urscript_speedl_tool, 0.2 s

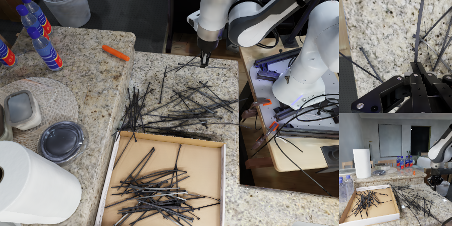R 127 736 593, -1 100 -1, -13 -1 -99, 3. Camera 841, -1 89 45, 100 1 0

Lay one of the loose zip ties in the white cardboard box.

speedl(in_tool([0.001, 0.014, -0.002, 0.00, -0.01, 0.04]), a=5)
rq_move(255)
